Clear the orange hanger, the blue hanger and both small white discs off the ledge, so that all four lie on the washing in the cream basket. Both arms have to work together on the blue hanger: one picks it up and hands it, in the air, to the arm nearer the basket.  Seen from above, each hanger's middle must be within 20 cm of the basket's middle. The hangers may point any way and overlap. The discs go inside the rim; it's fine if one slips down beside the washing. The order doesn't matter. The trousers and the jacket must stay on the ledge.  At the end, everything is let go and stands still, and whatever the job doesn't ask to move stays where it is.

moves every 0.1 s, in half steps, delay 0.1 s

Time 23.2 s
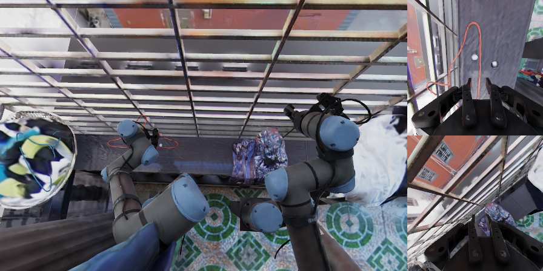C575 R572696321500589546573532440030 L417789315500600500501500400038

L504502498
hold
hold
hold
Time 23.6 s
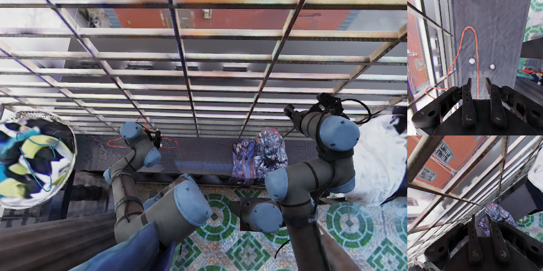C575 R572696321500589546573532440030 L419790314500600500498500400038

L502514501500500500492
L502524501500500500492
L503532499498500499492
L501528498
L501526498
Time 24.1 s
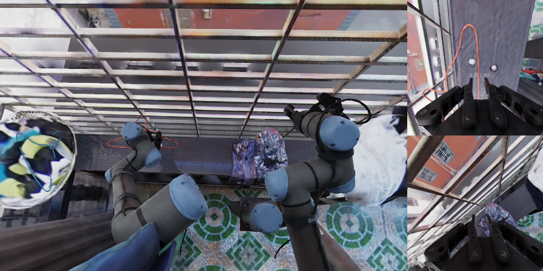C575 R572696321500589546573532440030 L419794315500600500498500400030

L501522498
L500516500
L500516500
L500516500
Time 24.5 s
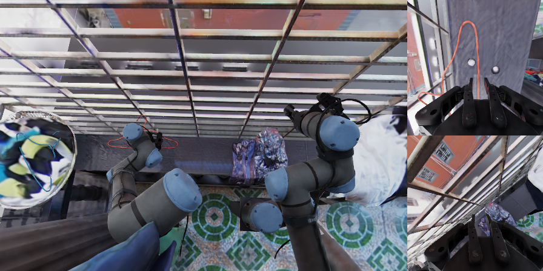C575 R572696321500589546573532440030 L419797315500600500498500400030

L501512498
L501508498500500500495
L501504498500500500495
L500504500500500500487
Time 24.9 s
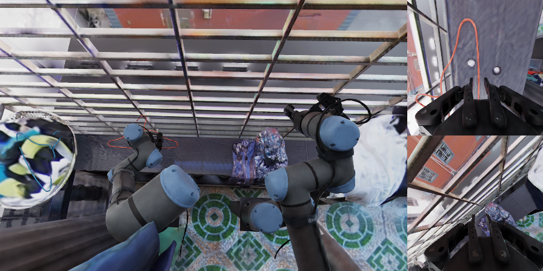C575 R572696321500589546573532440030 L419799315500600500498500400028

L500502500500500500492
L500502500500500500475
L500500500500500500483
L501500498500500500483
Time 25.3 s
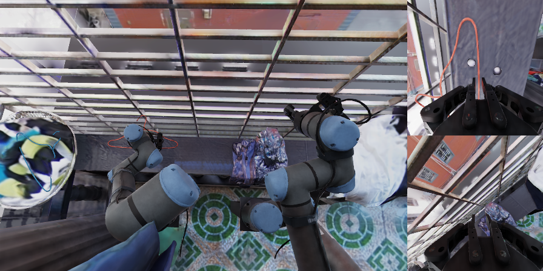C575 R572696321500589546573532440030 L419800315500600500498500400017

L501500498500500500493
L500488500
L500476500
L499466502
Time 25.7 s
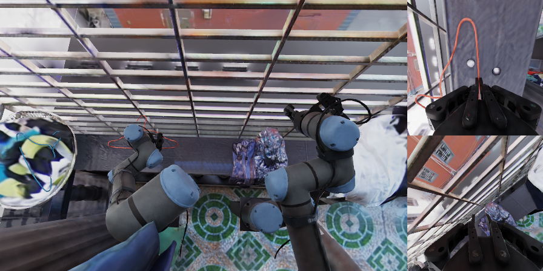C575 R572696321500589546573532440030 L419799314500600500498500400004

L499470502
L498480503
L499492502
hold
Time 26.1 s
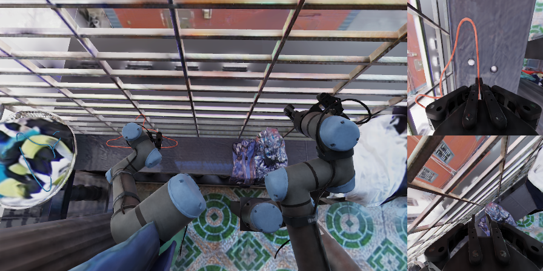C575 R572696321500589546573532440030 L419794314500600500498500400004

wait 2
L461476507500482500497
L377424512500444500497
L301370500500408500497
L314372486502414501497
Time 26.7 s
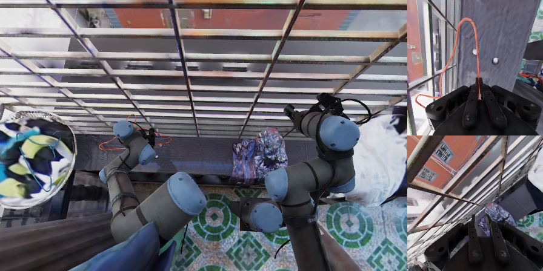C575 R572696321500589546573532440030 L407787316500600500518500402004

L401428484502452501497
L474480494500488500497
hold
hold
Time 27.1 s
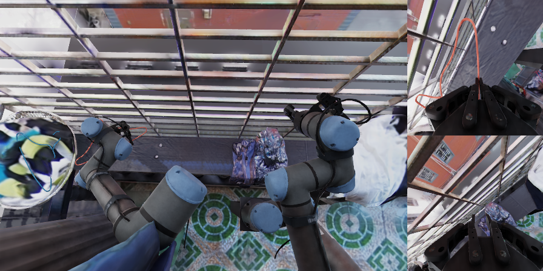C575 R572696321500589546573532440030 L389774314500600500545500411004

hold
hold
L491496504500496500497
L461486512500488500497
L417474523500474500497
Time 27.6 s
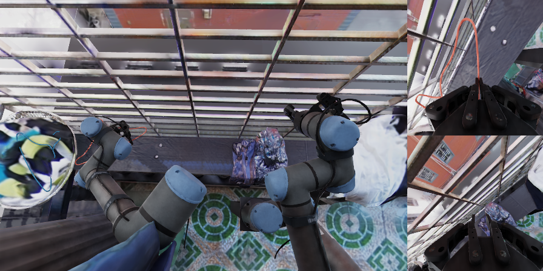C575 R572696321500589546573532440030 L388774314500600500546500411004

L370462533500462500497
L332458534500450500497
L302456530500442500497
L278462519502436501497
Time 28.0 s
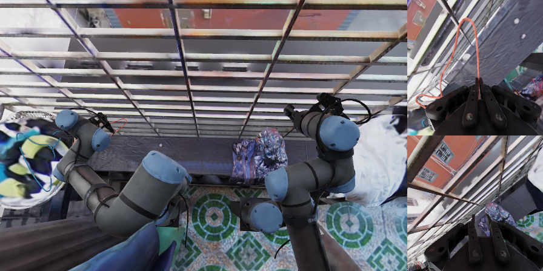C575 R572696321500589546573532440030 L364767320500600500566500425004

L265468507502432501497
L259480489501432498497
L265490474501432498497
L280500460501438498497
